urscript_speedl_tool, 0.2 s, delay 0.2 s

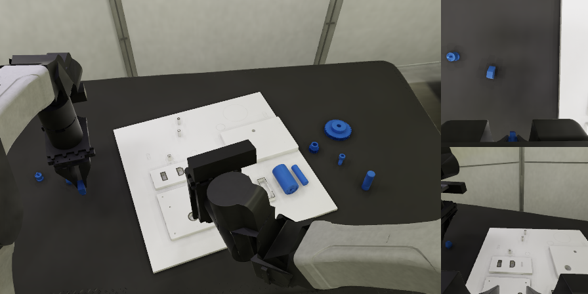R -34 575 425, -38 21 90, 92 2 38, 35. L -274 631 471, -6 99 10, 96 3 29, 9. Camera 711, -1 75 66, 100 1 0

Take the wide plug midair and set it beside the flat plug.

speedl(in_tool([-0.127, 0.283, -0.015, -0.09, -0.62, -0.03]), a=5) # right
rq_move(108) # right
speedl(in_tool([0.006, -0.040, 0.056, -0.01, -0.08, 0.07]), a=5) # left
rq_move(255) # left
